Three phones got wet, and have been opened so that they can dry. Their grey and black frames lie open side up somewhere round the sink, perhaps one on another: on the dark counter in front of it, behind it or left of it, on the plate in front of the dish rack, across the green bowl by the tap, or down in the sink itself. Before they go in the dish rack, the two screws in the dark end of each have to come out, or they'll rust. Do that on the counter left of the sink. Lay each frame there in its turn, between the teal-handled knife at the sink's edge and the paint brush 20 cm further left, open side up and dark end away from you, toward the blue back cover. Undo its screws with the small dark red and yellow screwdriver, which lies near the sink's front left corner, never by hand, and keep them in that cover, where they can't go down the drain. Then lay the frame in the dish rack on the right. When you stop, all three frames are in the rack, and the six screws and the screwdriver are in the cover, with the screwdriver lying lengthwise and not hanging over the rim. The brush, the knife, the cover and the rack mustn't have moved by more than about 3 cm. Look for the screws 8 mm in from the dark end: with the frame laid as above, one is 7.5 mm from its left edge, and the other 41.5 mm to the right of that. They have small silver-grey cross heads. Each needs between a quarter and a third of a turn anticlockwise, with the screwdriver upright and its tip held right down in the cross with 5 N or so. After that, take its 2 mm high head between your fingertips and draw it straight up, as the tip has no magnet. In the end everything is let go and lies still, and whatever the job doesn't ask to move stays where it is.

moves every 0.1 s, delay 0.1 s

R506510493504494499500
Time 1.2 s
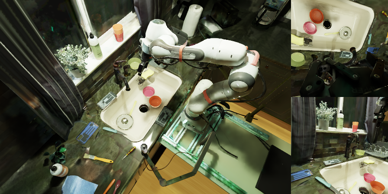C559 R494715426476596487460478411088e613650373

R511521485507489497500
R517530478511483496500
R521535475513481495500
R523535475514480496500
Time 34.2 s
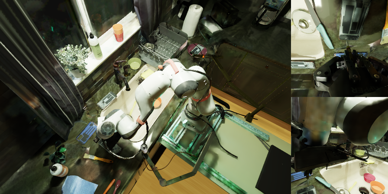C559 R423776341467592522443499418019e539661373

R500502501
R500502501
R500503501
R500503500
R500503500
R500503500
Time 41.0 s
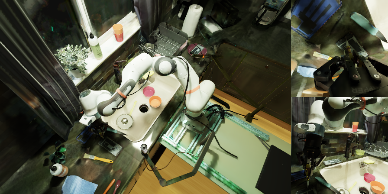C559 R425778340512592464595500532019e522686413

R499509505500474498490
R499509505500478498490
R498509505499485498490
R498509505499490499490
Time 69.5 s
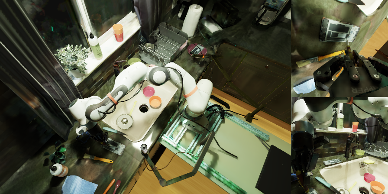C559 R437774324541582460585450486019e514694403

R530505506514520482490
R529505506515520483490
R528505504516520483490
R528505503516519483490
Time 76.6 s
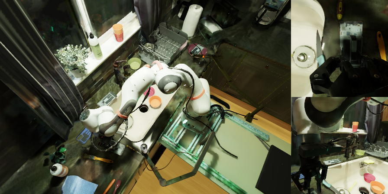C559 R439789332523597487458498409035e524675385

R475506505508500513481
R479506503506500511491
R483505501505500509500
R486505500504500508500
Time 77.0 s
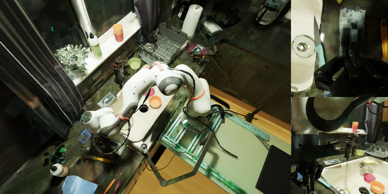C559 R432790334511599494459499409016e524675383

R488505500504501507500
R489505499503501507500
R491505499503501506500
R491504499503501506500
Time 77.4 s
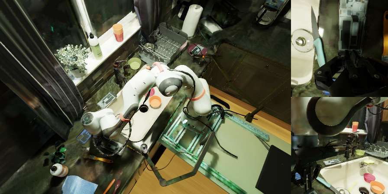C559 R428790335505600497460500408016e524675382

R492504499503501505500
R494504498502501504500
R497504497501501503500
R499504496
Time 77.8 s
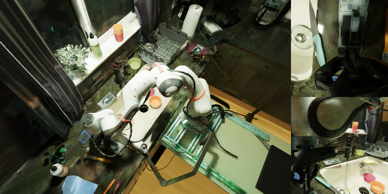C559 R426791336502600499460500408016e524675382

R500504496
R500504496
R500503496
R501503497
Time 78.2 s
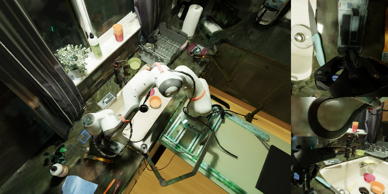C559 R426791335501600499460500409016e524675381

R501502498
hold
hold
hold
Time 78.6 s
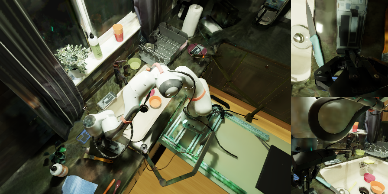C559 R426792335500600500459500409016e524675381

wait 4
R501503499
R501506498
R501508497
R501508497
R500508497
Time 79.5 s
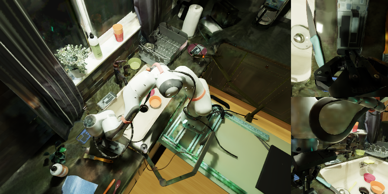C559 R427792335501600500459500409016e524675381

R499508497
R498508498
R497507498
R497506498
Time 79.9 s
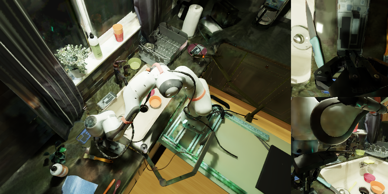C559 R427793335500600500459500409016e524675381

R496506497
R496505497
R496505497
R496505497
R496504498
R496503498
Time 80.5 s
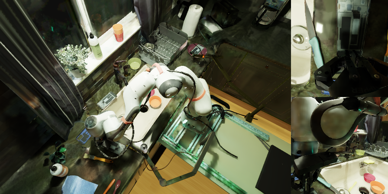C559 R427795334500600500459500409016e524675381

R496501499
R496499499
R497499499
hold
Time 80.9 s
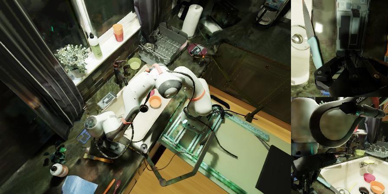C559 R426795334500600499459500409016e523676380

hold
hold
R502500501
R502500501
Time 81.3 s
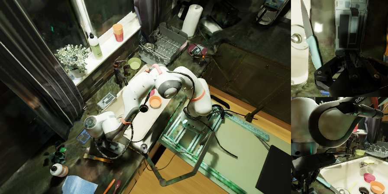C559 R426795334500600499459499409016e523676380

R502499501
R502499501
R502499501
R502499501
hold
R501499501500499500484
R501499501500499500484
R501499501500499500486
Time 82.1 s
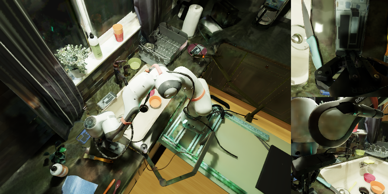C559 R426795334500600500459500409004e523676380

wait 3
R501497500
R501495500
R501492500
R501489500
R501487500
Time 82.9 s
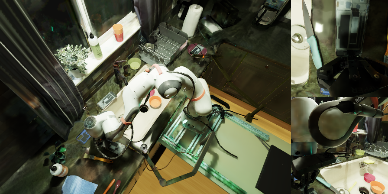C559 R426794334500600500459500409003e523676380

R501487500
R502490499
R502493498
R502496498
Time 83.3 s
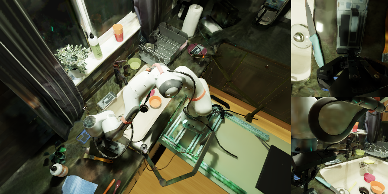C559 R426792335500600501459500409003e524675380

R502497498
R502497498
R502497498
R502497498
R502498498
R502499499
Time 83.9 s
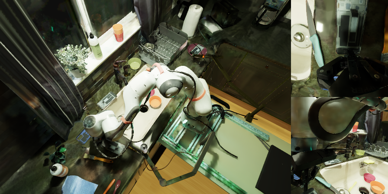C559 R426791334500600501460500408003e524674380

hold
hold
R493500512500503499497
R484501523500505499497
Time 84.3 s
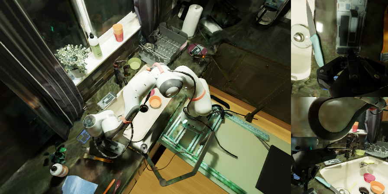C559 R426791335500600500460500408003e524674381

R475500534500506500497
R469502539500507500497
R466505539500507500497
R465507537499507500497
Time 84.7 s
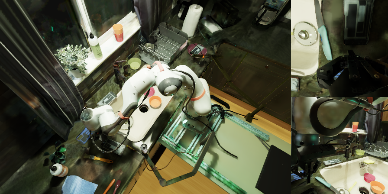C559 R420789346501600501454501411003e523676384

R465509533499507500497
R468509528499506500497
R471509523500505500497
R479509513500503500497
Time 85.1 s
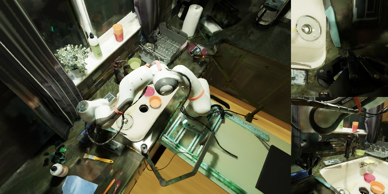C559 R413789357501600500448500414003e521679387

R481510509500503500497
R484511508
R484511509500503500497
R485511509
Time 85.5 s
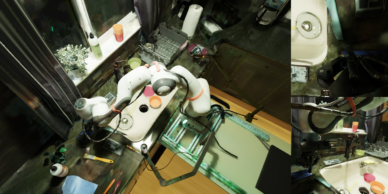C559 R410790360501600500446500416003e519682388

R486511509
R488510506
R490512503
R492515501
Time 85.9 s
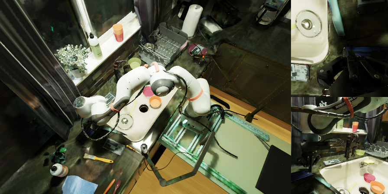C559 R408790362501600499445500416003e518683389

R493514500
R493514500
R492512500
R492511500
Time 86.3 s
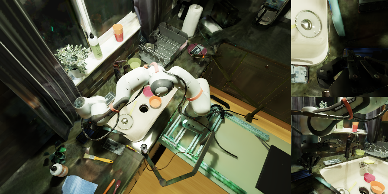C559 R408792362502600499445500416003e517684389

R492509500
R492509500
R492508500
R492508500501501502514
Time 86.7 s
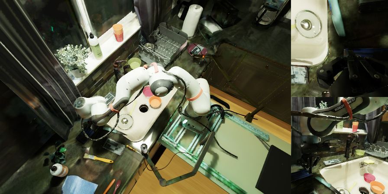C559 R408793362502600499445500416003e517685389

R492508500501501502510
R493506499501500502509
R495503498
R497501499
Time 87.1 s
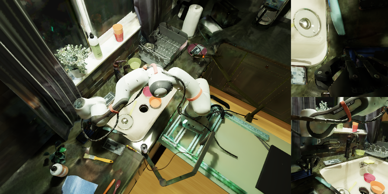C559 R407795362501600500445500416013e516686388

hold
R500499501
R501499502
R501499501
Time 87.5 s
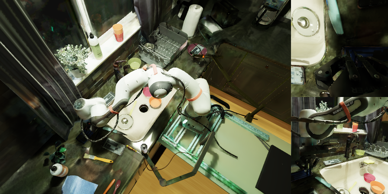C559 R406795362500600500445500416013e516686387

R501499501
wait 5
R506493491500499500500
R511487480500498500500
R517487468500496499500
R523488460501495499500
R528491458501494499500
R531494460501494499500
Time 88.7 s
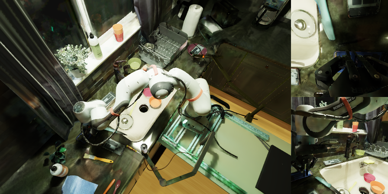C559 R408792351499600499449499414013e517685385

R531496462501494499500
R529497465501494499500
R523498476501496500500
R520499479501496500500
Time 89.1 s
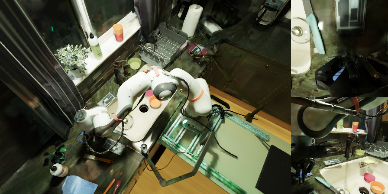C559 R415791339501600499454499411013e519682381

R518499482501497500500
R517499483501497500500
R516498485
R514498487501498501500
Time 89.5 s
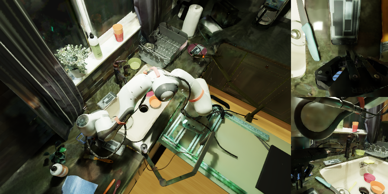C559 R418792333501600499457500410013e520681379

R513498489
R512498491501498500500
R512498492
R511498494
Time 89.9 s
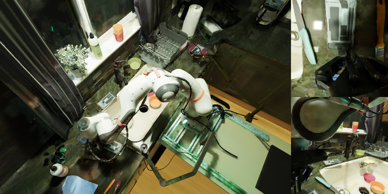C559 R420792330500600499458500409013e520681378

R511498494501498500500
R511498494
R510498496
R509497498
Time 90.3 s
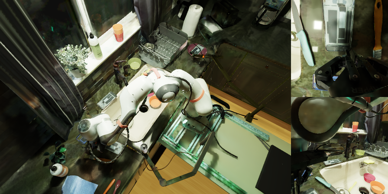C559 R421792328501600500459500409013e520681377

R508497500
R507497501
R507497501
R507498501
R507498501
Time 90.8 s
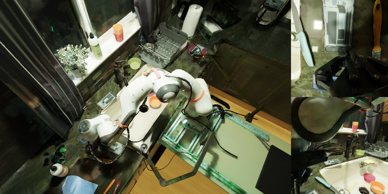C559 R421792328501600500460500408013e521680377

R505498500
R503499501
hold
hold
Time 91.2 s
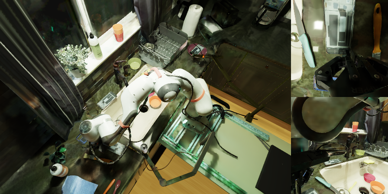C559 R423791327500600501460501408013e522679377

hold
hold
hold
R499500498
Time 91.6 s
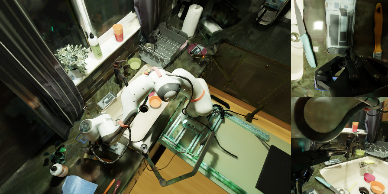C559 R423791328500600500460501408013e522679377

R499501498
R499501499
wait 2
R498504499
R498507499
R498510499
R498510499
R498510499
R498509499
R497507500
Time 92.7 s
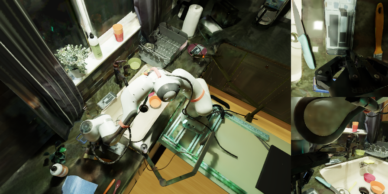C559 R423793328501600500460500408013e521679377

R497506500
R497505500
R497504500
R497504500
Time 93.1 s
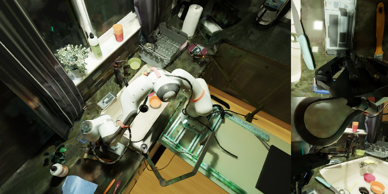C559 R423794328501600500460500408013e521680377

R497503500
R497502500
R497501500
R497500499
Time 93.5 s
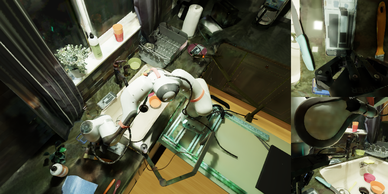C559 R423795328501600500460500408013e521680377

R498499499
R498499499
hold
hold
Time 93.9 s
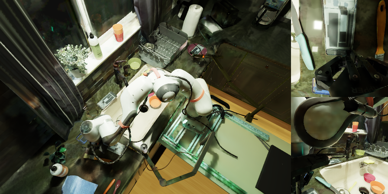C559 R422795328500600500460500408013e520680377

hold
hold
hold
R501500501500500500487
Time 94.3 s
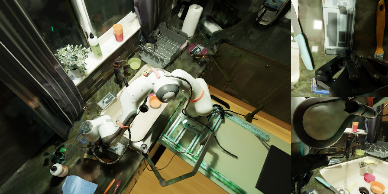C559 R422795327500600500460500408013e520681377

R501500500500500500487
R501500500500500500489
hold
hold
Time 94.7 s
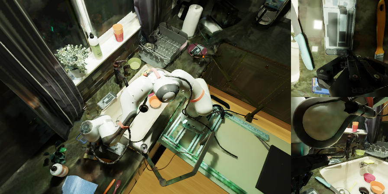C559 R422795327500600500460500408003e520681377

hold
R501499500
R501498500
R501496500
R501495500
R501492500
R501490500
R501487500
R502485500
R503486501
R504489501
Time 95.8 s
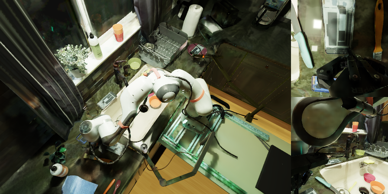C559 R421793327499600500460500408003e521680377

R505491501
R506493501
R506493501
R506493501
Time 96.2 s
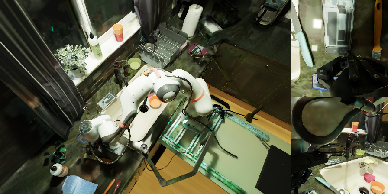C559 R421792328499600500460500408003e521680377

R505494500
R504495500
R503498500
R503500500
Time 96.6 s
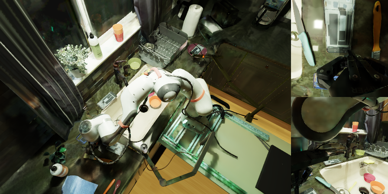C559 R422790328500600501460501408003e521679377

R502501500
R502502500
R502502500
R502502500
R502501499
hold
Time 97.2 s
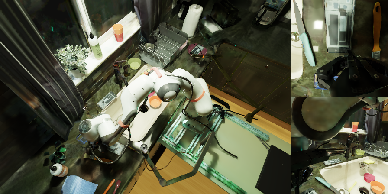C559 R422791328500600501459501409003e521679377

hold
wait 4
R493500512500502500496
R486500524500504500496
R480500534500505500497
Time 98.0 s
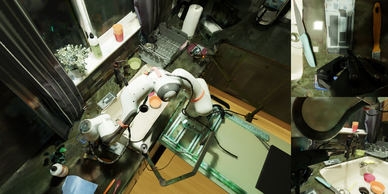C559 R422791329501600500458500409003e521679378

R475500540500505500496
R473500540500505500496
R472500538500506500496
R472502535500506500496
